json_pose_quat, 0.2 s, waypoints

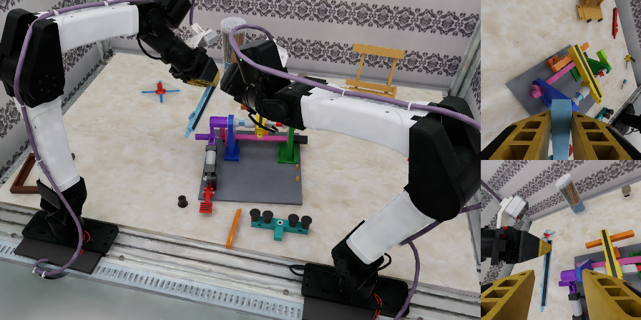R 278 -20 261, 81 43 -40, 17 -83 -53, 47. L 353 76 202, 22 -61 -76, -39 -77 50, 18. Camera -433 -181 755, 69 17 -70, 23 -97 -1
{"right": {"position": [0.278, -0.020, 0.261], "rotation": [0.288, -0.836, 0.058, -0.464], "gripper": 0.047}, "left": {"position": [0.353, 0.076, 0.202], "rotation": [0.301, 0.925, -0.158, 0.171], "gripper": 0.018}}

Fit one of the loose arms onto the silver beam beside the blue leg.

{"right": {"position": [0.273, -0.013, 0.259], "rotation": [0.304, -0.827, 0.071, -0.468], "gripper": 0.048}, "left": {"position": [0.358, 0.037, 0.246], "rotation": [0.358, 0.882, -0.221, 0.211], "gripper": 0.000}}
